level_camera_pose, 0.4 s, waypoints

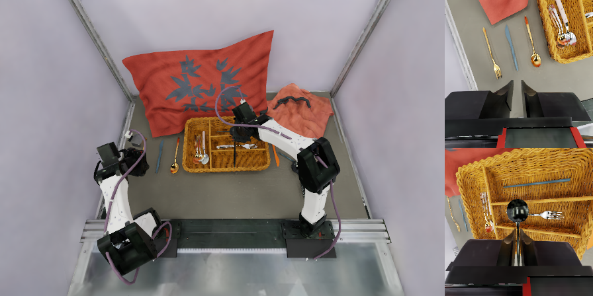R 25 846 538, -28 82 50, 95 32 -1, 7. L -355 826 402, 19 71 68, 97 -1 -26, 18. Camera 963, -3 86 50, 100 4 0
R506711384472582550595532499007 L411706351519571568597499474018

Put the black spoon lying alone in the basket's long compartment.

R464716396457578545589545507000 L411706350519571567597499474018
